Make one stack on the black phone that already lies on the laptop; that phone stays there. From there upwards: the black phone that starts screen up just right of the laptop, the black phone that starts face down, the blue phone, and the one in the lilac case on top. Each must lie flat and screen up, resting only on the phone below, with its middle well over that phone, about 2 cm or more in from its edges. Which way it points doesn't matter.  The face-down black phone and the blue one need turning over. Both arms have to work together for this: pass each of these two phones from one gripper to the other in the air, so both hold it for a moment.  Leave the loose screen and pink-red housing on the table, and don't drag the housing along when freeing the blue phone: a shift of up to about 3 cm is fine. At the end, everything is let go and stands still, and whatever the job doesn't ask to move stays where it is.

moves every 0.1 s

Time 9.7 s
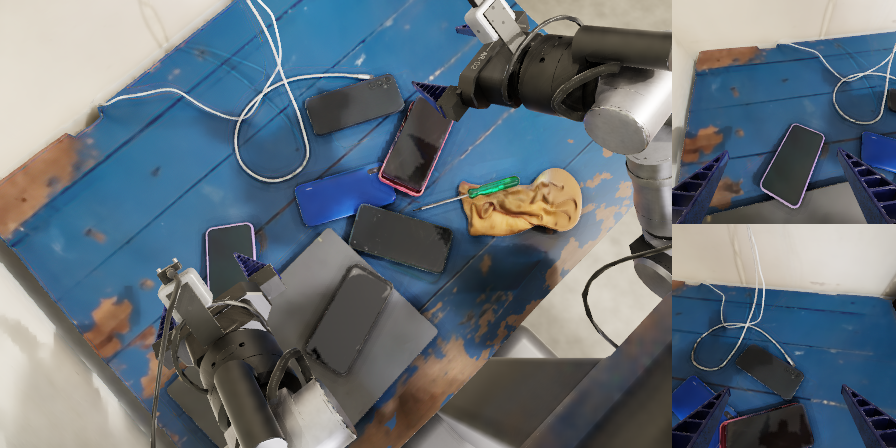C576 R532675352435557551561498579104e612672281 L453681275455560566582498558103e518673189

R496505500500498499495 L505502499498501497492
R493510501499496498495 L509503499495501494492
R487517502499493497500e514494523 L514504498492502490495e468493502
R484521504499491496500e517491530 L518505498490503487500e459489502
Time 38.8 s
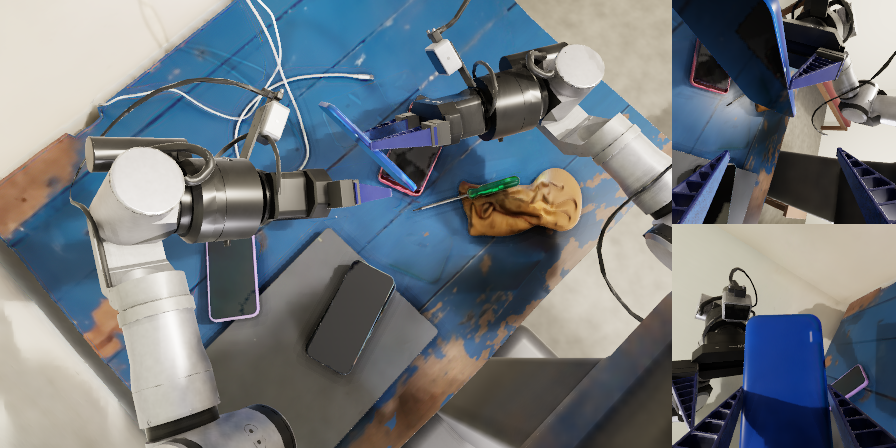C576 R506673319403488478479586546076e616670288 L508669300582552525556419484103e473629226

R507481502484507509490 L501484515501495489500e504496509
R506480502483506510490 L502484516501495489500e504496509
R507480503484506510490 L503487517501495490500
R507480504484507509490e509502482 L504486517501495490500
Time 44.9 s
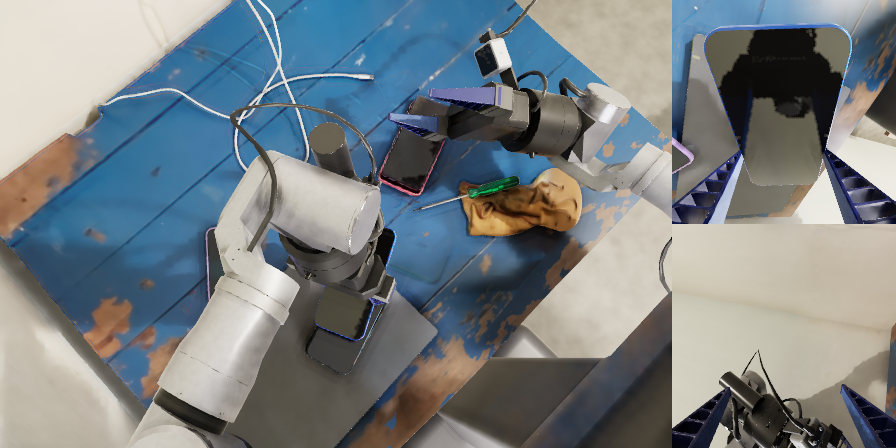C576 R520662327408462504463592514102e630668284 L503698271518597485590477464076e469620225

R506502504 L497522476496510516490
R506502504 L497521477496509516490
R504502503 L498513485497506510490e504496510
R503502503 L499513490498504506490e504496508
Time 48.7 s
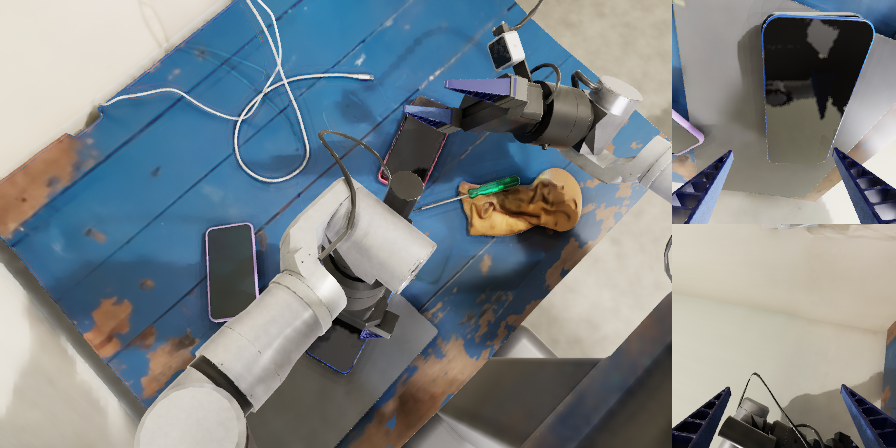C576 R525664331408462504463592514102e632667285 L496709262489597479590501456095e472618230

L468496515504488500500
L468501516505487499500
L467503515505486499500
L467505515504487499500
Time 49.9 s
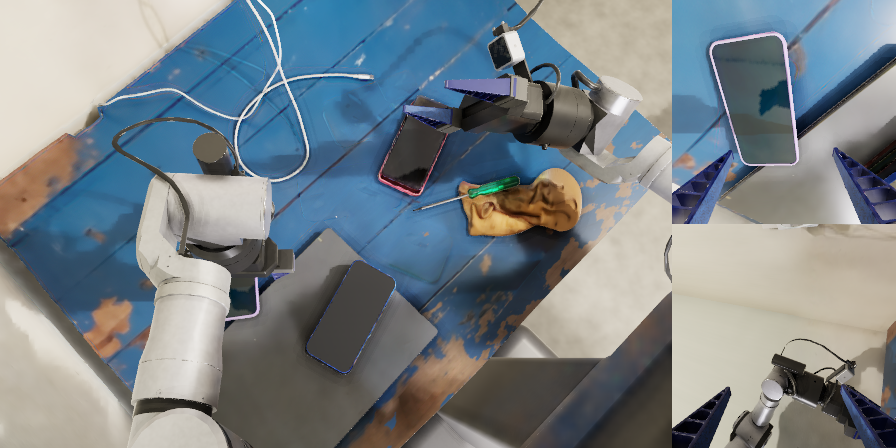C576 R525664331408462504463592514102e632667285 L462713279497600494600503501095e470621226

L489510505501495500500
L490511504501496500500
L491509503501496499500
L493507503501497499500
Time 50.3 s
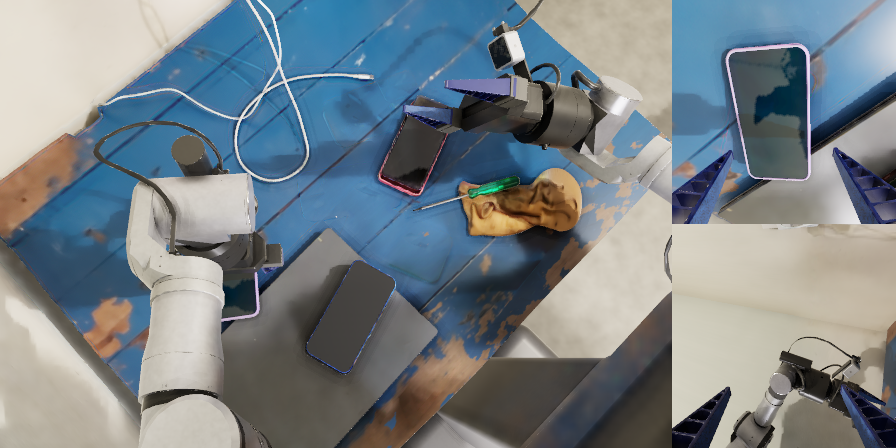C576 R525664331408462504463592514102e632667285 L458717282498600496600503507095e472623229

L495505503
L497505502500498500500
L497505501
L496505501501498500500
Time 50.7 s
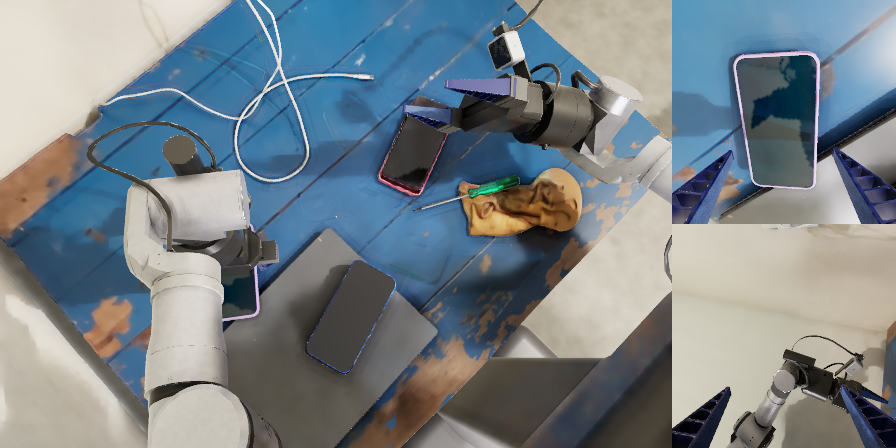C576 R525664331408462504463592514102e632667285 L456718283498600496600503509095e474624230

L496505501501498499500
L498504501
L500502500
hold
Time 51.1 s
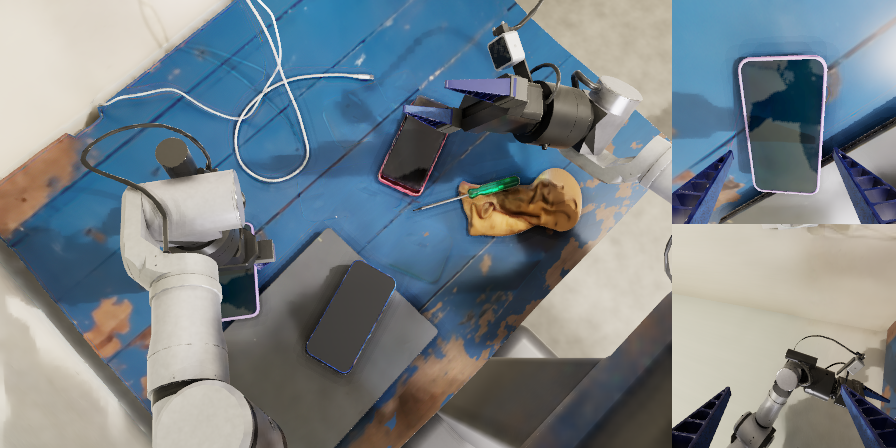C576 R525664331408462504463592514102e632667285 L455719283498600497599502511095e475625231

hold
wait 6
L500503500
L500505500
L501507501501500499500
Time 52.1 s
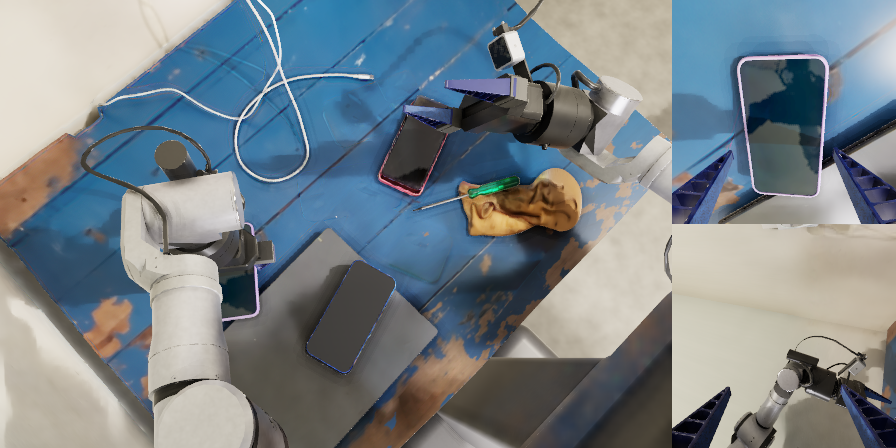C576 R525664331408462504463592514102e632667285 L455721283499600497599501511095e475626231

L501507501
L501507500
L501506501
L501506500
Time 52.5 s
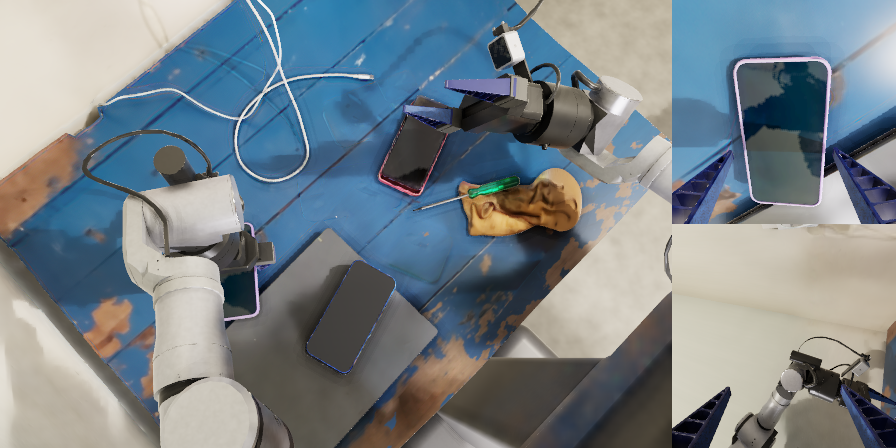C576 R525664331408462504463592514102e632667285 L455723283500600498599501511095e476627231

L501507500
L501507500
L500507500
L500507500
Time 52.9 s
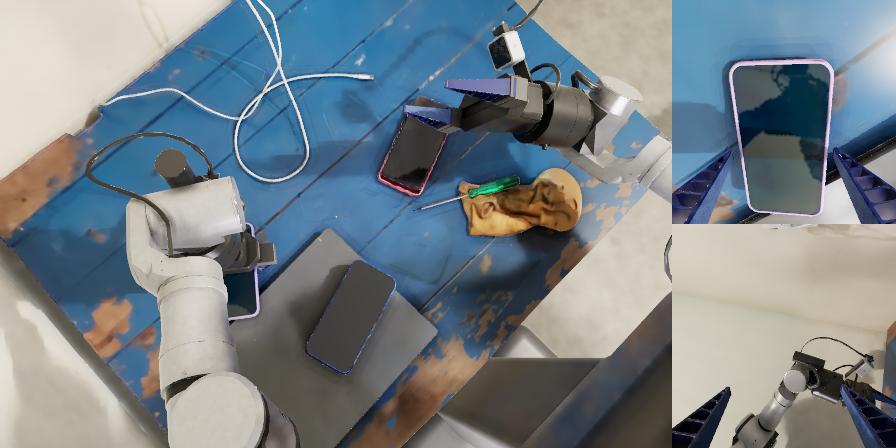C576 R525664331408462504463592514102e632667285 L455725283500600498599500512095e477628232

L500507499
L500504499
L500502500
hold
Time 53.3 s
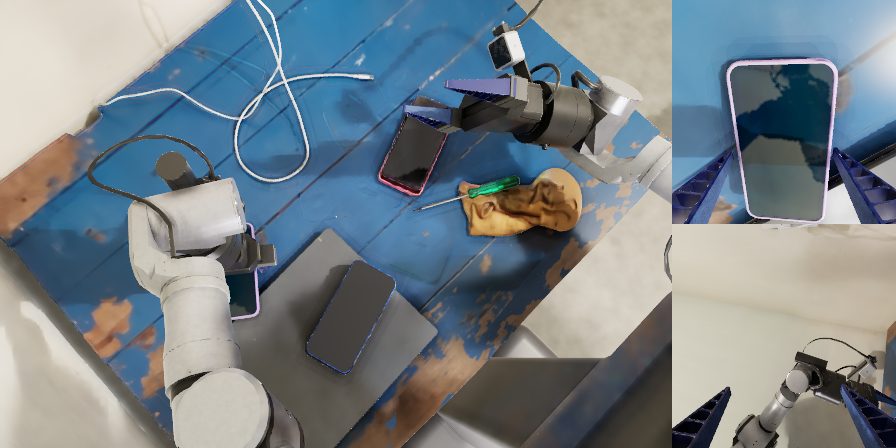C576 R525664331408462504463592514102e632667285 L455727283500600498599500512095e478629233

hold
L500500500500500500460
L500500500500500500460
L500500500500500500460
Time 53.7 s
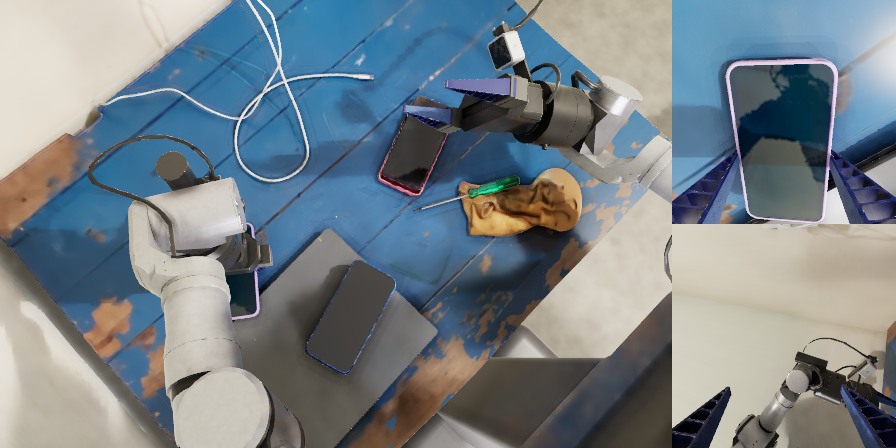C576 R525664331408462504463592514102e632667285 L455727283500600498599500512082e478629233

L500500500500500500460
L500500500500500500460
L500500500500500500460
L500489500
L500478500
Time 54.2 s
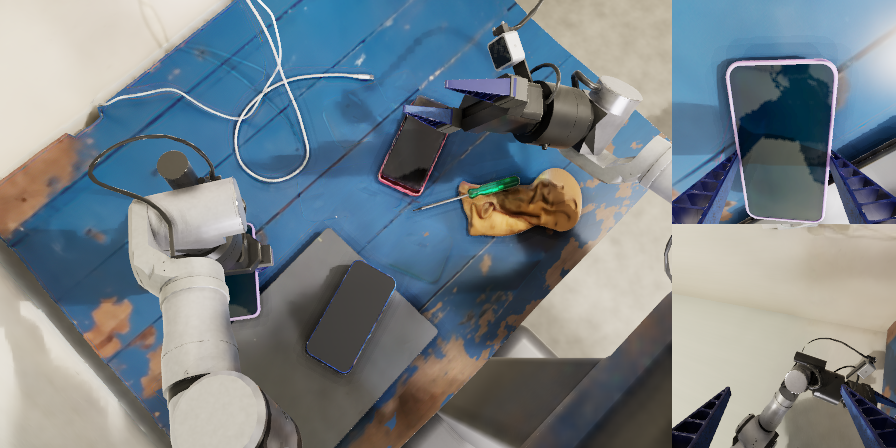C576 R525664331408462504463592514102e632667285 L455725283500600498599500512082e476628231

L503461500501502501490
L508452499501503501490
L519462496502508501490
L529477492503511501490
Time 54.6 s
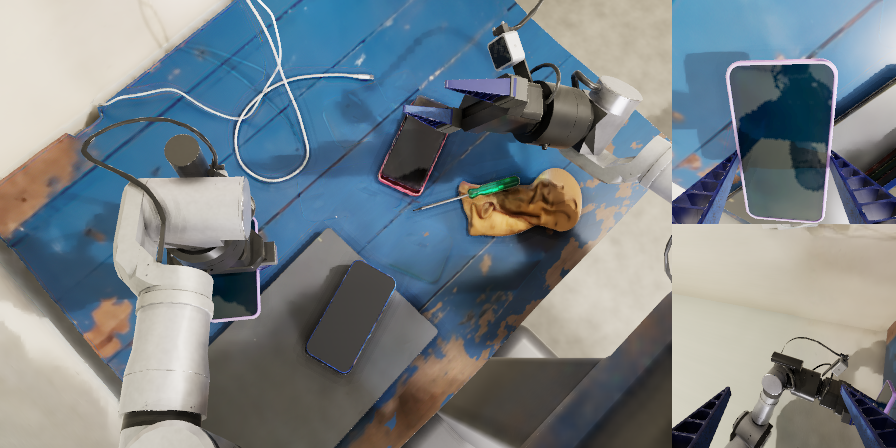C576 R525664331408462504463592514102e632667285 L458710282498600499600502508082e469620225

L532486488502512501490
L532491487502513501490e491500479
L533495486503513501490e493503480
L534497486503512500490
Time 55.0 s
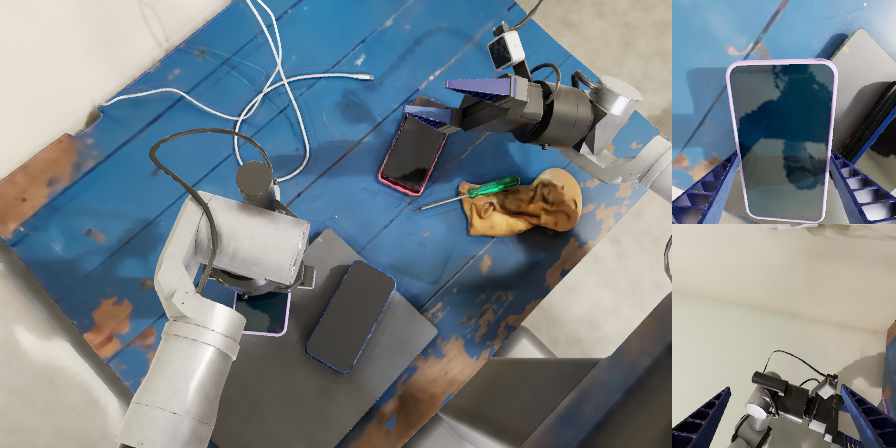C576 R525664331408462504463592514102e632667285 L473707276497600504599504488082e465618215

L534498487502512501490
L534499487502513501490
L533500486502513501490
L532501486503512501490
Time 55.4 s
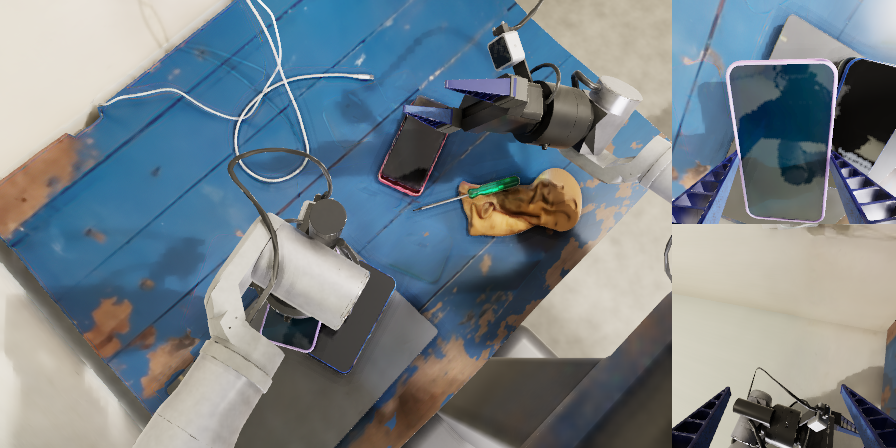C576 R525664331408462504463592514102e632667285 L486706271496600508596506471082e464619212

L534501486503512501490
L533501486502512501490
L528505487502511501490e503513498
L524508489501509501490e504516498
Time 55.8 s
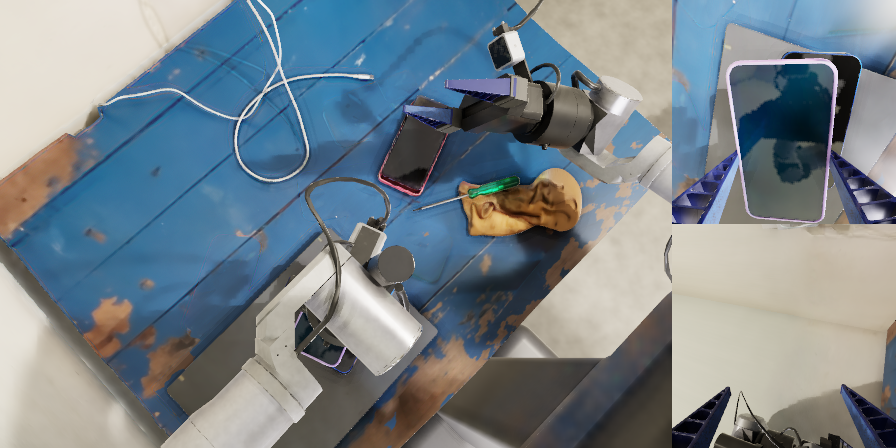C576 R525664331408462504463592514102e632667285 L498708266495599512590510457082e464621211

L521508491501507500490
L516506494501505500490
L512505494501504500490
L507506497
